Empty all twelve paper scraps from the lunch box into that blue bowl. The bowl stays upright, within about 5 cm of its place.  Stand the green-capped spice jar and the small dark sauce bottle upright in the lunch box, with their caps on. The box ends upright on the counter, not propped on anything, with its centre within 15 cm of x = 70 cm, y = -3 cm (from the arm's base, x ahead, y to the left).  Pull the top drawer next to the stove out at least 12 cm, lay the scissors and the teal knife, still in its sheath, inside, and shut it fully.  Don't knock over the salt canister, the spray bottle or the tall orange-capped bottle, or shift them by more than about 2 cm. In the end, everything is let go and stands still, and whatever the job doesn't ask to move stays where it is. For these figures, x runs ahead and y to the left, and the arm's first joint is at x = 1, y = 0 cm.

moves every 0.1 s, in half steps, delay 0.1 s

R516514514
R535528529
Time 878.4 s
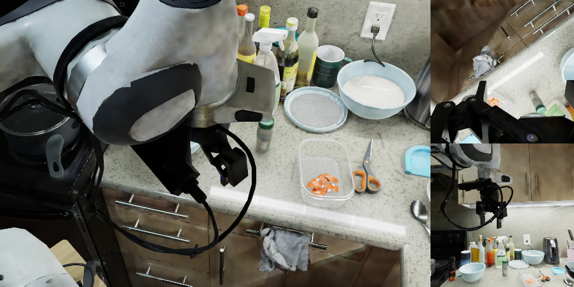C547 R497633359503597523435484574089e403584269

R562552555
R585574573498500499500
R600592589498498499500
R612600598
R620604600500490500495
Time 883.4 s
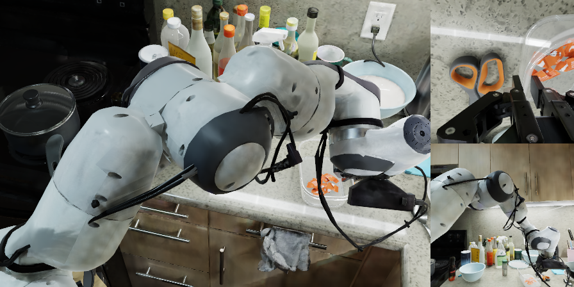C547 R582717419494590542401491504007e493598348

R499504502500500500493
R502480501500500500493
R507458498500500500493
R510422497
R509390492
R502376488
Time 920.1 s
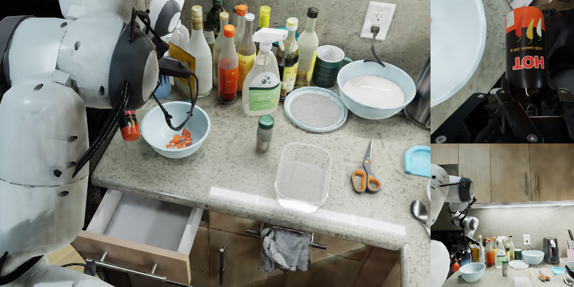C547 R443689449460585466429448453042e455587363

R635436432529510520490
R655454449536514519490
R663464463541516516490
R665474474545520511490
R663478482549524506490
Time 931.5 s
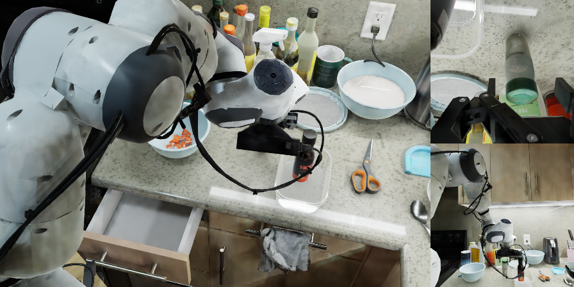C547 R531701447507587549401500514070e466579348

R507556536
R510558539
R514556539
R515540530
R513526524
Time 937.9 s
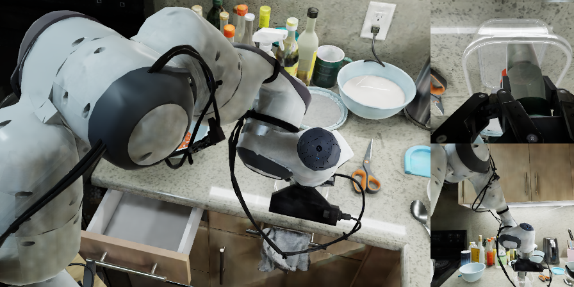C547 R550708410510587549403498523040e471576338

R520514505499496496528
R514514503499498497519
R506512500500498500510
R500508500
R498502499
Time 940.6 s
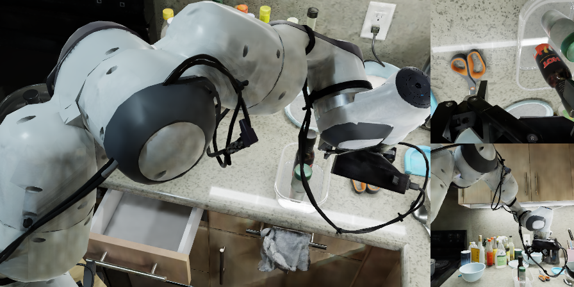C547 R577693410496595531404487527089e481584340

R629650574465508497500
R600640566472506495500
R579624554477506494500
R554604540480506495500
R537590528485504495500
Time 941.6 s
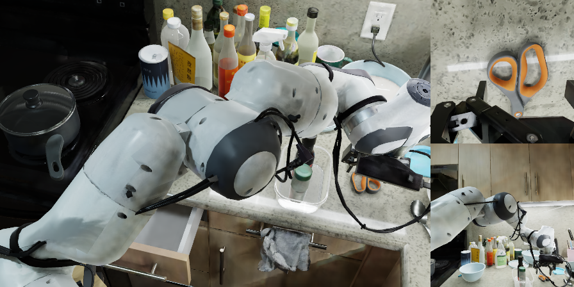C547 R595721424498598519405493529088e498614357

R504516495488506498500
R501518496490504499500
R500516500494502500500
R500510500
hold
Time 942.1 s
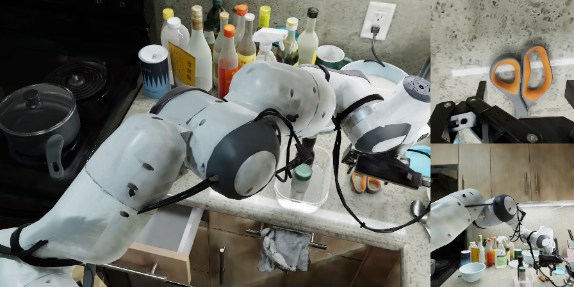C547 R595723423499599515405495531088e498616358

R503496499
R501494498
R498496499
hold
hold
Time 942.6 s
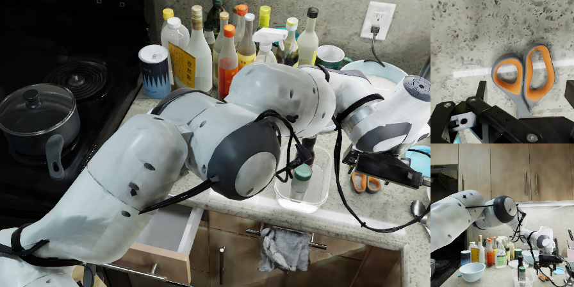C547 R596723423499599514405495532088e499617358

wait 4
R499508497
R499518497502502501500
R501526496
R503534497
R504528501
R507520504
R508510509
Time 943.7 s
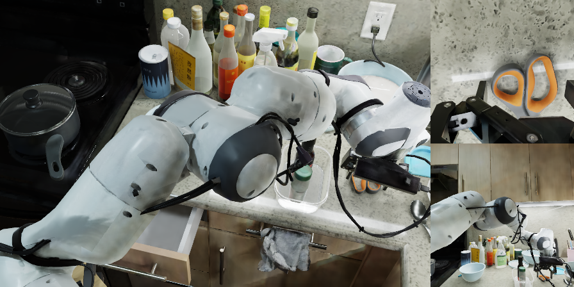C547 R595727421498599513406494532088e499618358

R509504511
R511504512505502498460
R511504512505502498460
R509504510503502497460
R508504507503502497460
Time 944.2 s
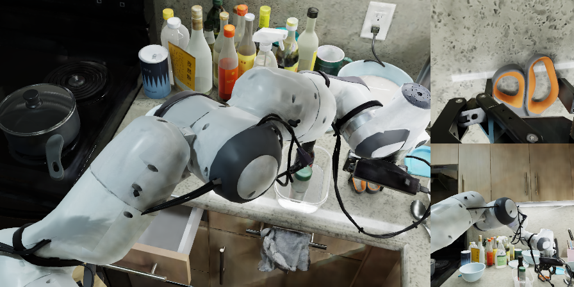C547 R596727422499599514406494532073e499619358

R499478504503502499460
R494450500502500501460
R470408488508498503460
R445370477513496505490
R407342462520494509490
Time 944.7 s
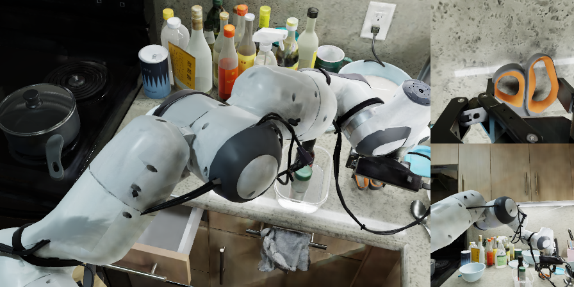C547 R597721423501599516406495533071e497613355

R378328448526490511490
R355328435528486512490
R341334427526484511490
R327352419520482509490
R316368414514480509490
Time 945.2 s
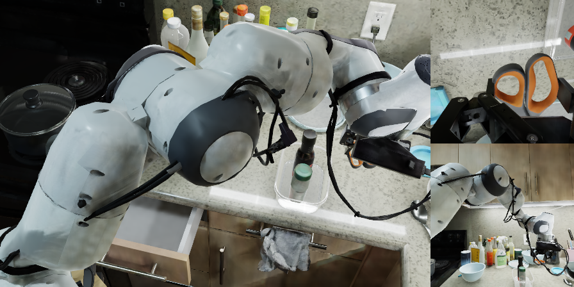C547 R582692417495595531405486528071e486589344

R303394407501476509490
R295414400493474508490
R292442391477470505490
R290464386465466503490
R292488384453466501490
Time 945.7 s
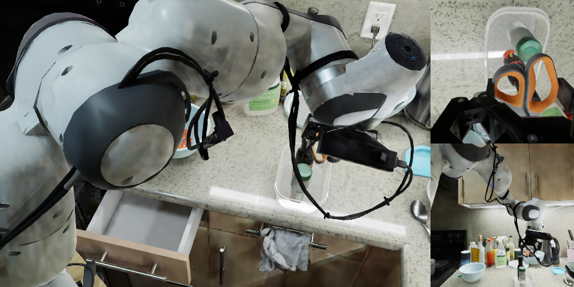C547 R555678406488596526403484516071e468572330

R299504384446468498490
R305514384442468497490
R311516385441470494490
R317518386442470495490
R321518388443472493490
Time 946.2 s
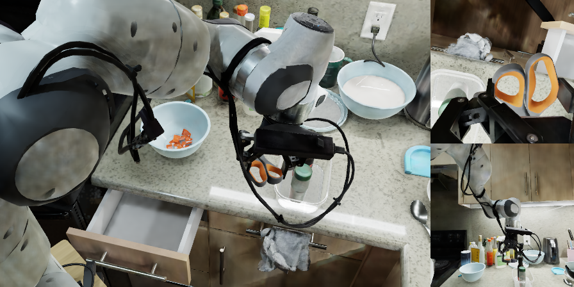C547 R518682388488598484401487497071e451565320

R324522397448474491490
R325528406451476488490
R328536422460480486490
R330542435465482484490
R337550452474486483490
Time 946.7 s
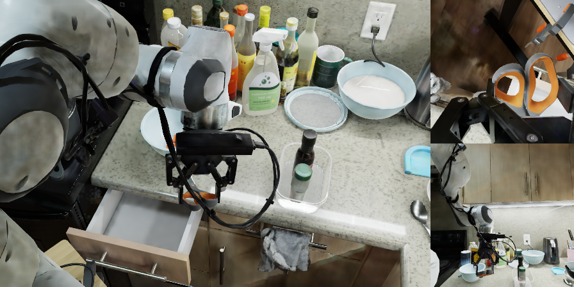C547 R484690377497589456402489484071e442564317

R342554467481488483490
R359556486489492482490
R370562504497498484490
R397556511500502487490
R418548512501504492490
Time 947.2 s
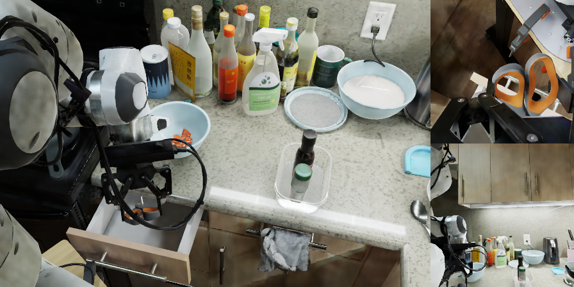C547 R459700377510586449403498478071e438564320

R452530505501506496490
R477516500500506500490
R492504497
R498498495
R498494495
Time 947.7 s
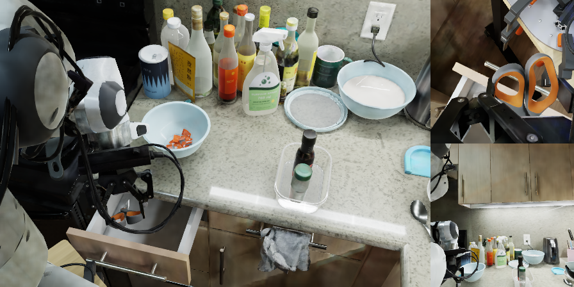C547 R451706378512586450403500477071e439565324

R498494495
R499494496
R499494496
R499494496
R499494497
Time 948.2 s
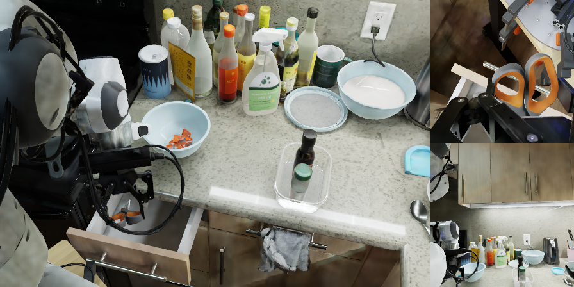C547 R451706378510586450402500480071e439565324

R499494497
R499494496
R499494496
R501494496
R501496496
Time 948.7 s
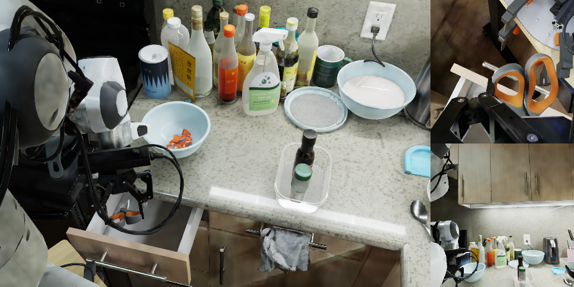C547 R451705378510586450402500480071e439565324

hold
hold
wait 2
R508522509494506498490
R514542520488510498490
R522568535484516499490
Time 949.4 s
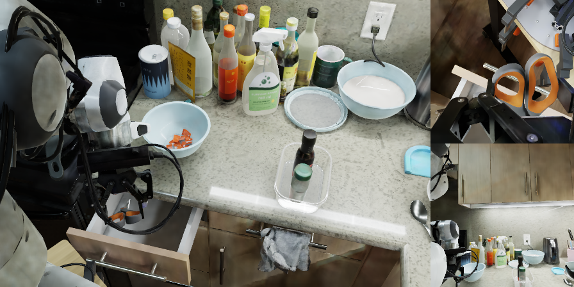C547 R451705378510585449402500482071e440566327

R529588550480520497490
R536604563485524499490
R538610568491526501490
R539610571508528503490
R539608571521528501490
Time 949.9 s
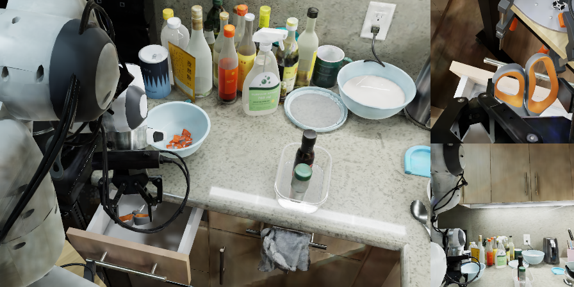C547 R455718386501583444400500497071e449572342

R536596563534526499490
R528584554542524495490
R521574543546522495490
R513568530551520494490
R508568520551518492490
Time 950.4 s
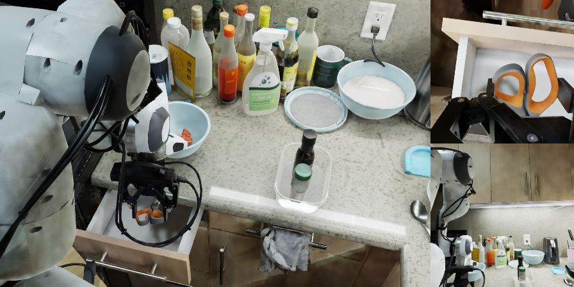C547 R460732398496594467401500513071e455576349

R506566513551516492490
R502572507550512490490
R498578506550510490490
R486586504542506493490
R477590500535502495490
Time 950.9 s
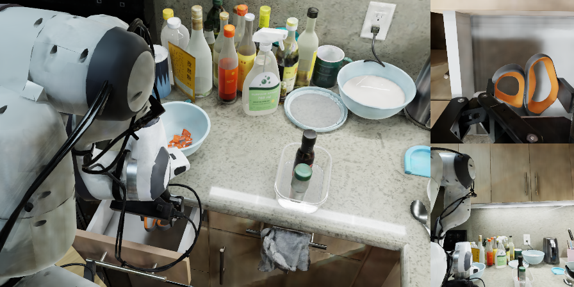C547 R463742401501600497403502523071e455578352

R477586500526500498490
R481580500518498498490
R488572498511498499490
R494564498507498498490
R497550501
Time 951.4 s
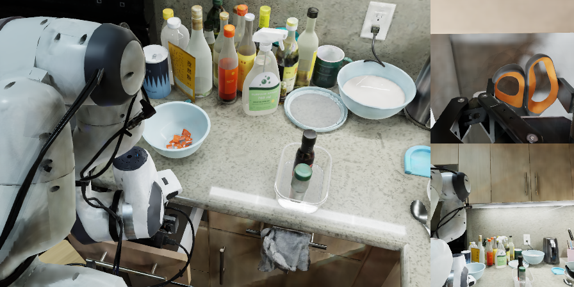C547 R460754401503599512403500524071e449589366

R499536502
R497526501
R498518499
R498516499502498501514
R497516497502498501514
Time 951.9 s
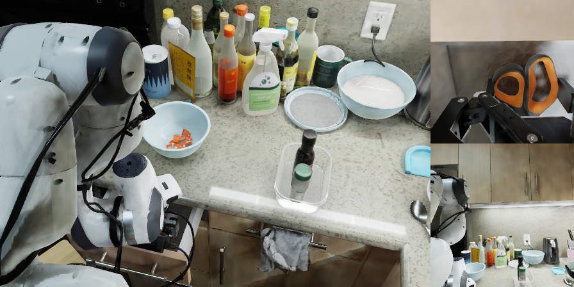C547 R460757401504599513403501524071e448593370

R497516497502498501514
R498514495500498500507
R499510497
R500504500
hold
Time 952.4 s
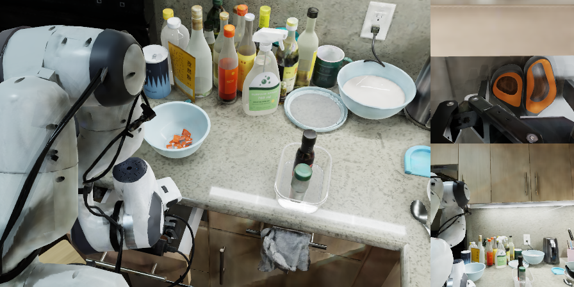C547 R460759401504599513403500524085e448595372

hold
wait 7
R498470493
R496442488
R494396479
R491358470
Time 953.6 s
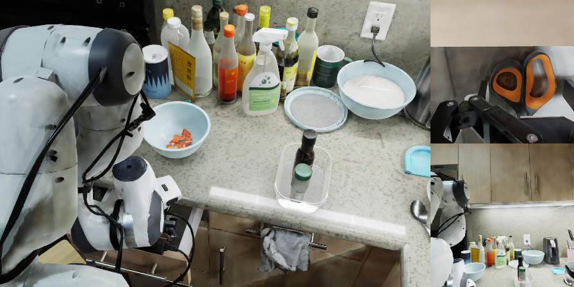C547 R460757402504599514403500524085e448592369

R491326471
R492306474498500499500
R495304502499504496500
R501310528503508492500
R508322558503514491500
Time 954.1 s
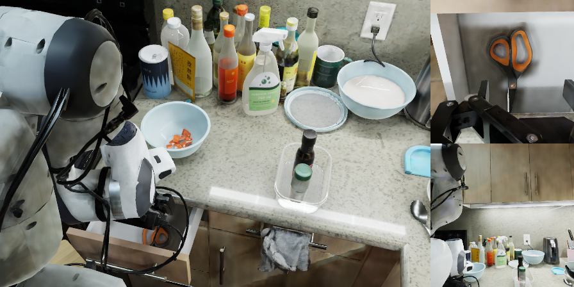C547 R458730403505599514403501525085e447572342

R506336580503520492500
R514360608501524498485
R521378630499526504485
R527406649496526511472
R531430663494524517483
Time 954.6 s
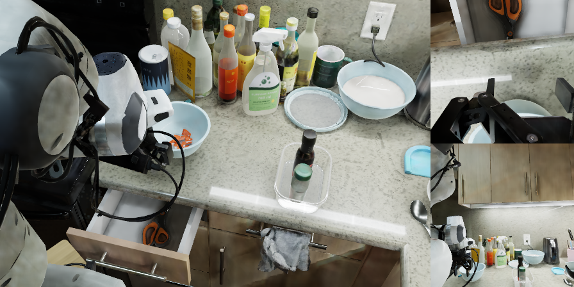C547 R461701420509598516407503537071e443565322

R533458676493522521473
R536482686491522520483
R539508695492522518487
R541526700490524516495
R539544701491526514500
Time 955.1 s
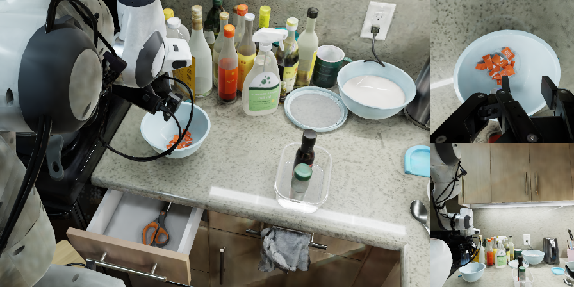C547 R466689449501599515414493551040e445569337

R536554703492530512500
R533558693492530510500
R530558684493528508500e540640655
R526566653494524506500e536634631
R523574624494520506500
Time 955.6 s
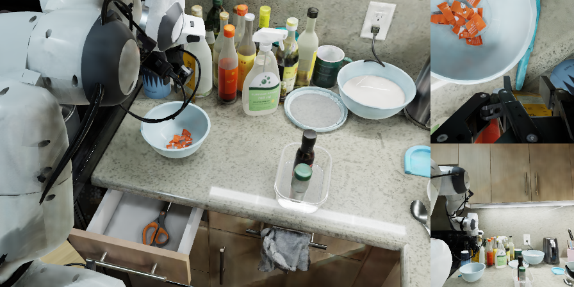C547 R470694481498599512423490563038e449585362

R521594581494514504500
R519608551497510503500
R514606528497508503500
R511598518499506502500
R509584516
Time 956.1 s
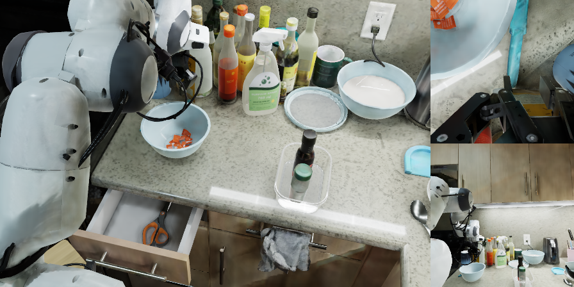C547 R472709492497599510427491568038e452600375

R507574515
R508554513
R509536511
R507522511
R508514509
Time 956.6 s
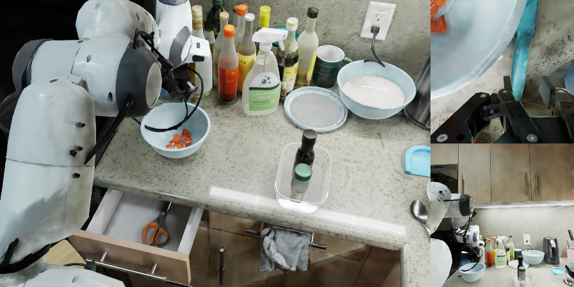C547 R472718493497599510427491568038e452605378

R508514509
R506516506
R507516504
R507514504
R505508504
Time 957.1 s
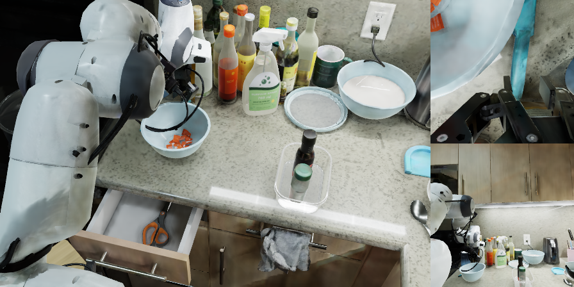C547 R473720493496599511428490569038e453606379

R501502503
hold
R498496499
hold
hold
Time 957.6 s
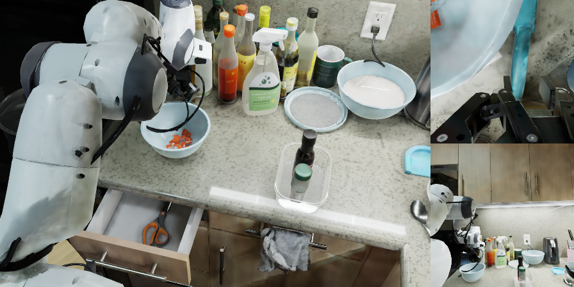C547 R473720494496599511429489569038e454608379

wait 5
R499512497
R500524500
R499536502
R499544504
R500536506
R499524508
R501510511
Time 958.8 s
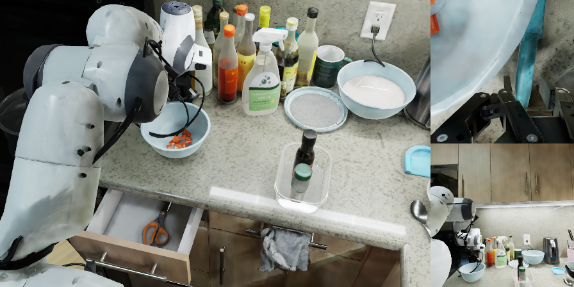C547 R473725493496599510429490569038e454609380

R501504511
R501504511500500500462
R499506510500500500462
R499506508500500500466
R498506506500500500477
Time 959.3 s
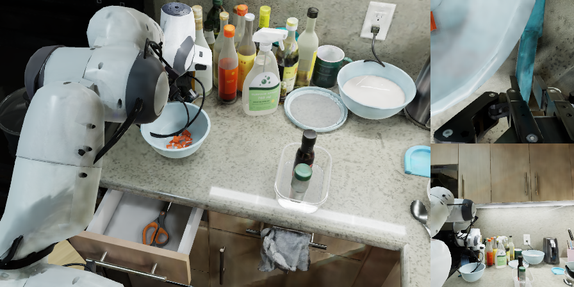C547 R473726494496599511429490569020e454610380

R499504502500500500480
R498504499498500499480
R496478494498502499480
R495452490498504499490
R490416486498508499490
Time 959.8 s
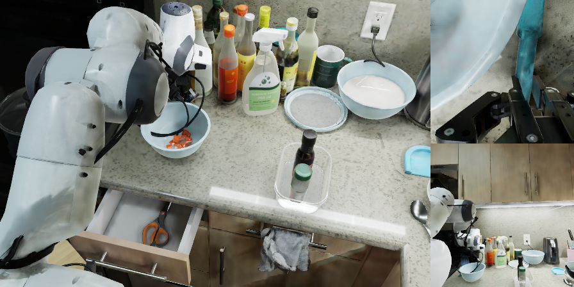C547 R472725495496599511429489570020e454610380

R488384481497510501490
R476360466497506503490
R465350454496500505490
R440360422494484513490
R416376393493468521490
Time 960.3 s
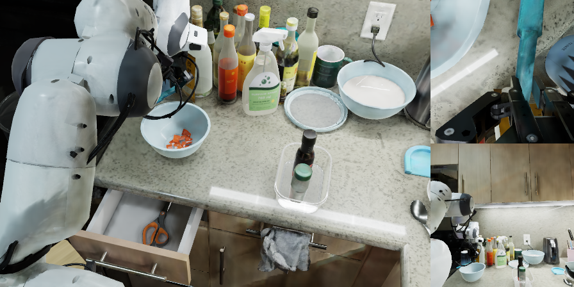C547 R469708496496599512431489571020e452603376

R396388367493452527490
R385396348493440532490
R390416329500430532490
R395434314505422529490
R411472303514416522490
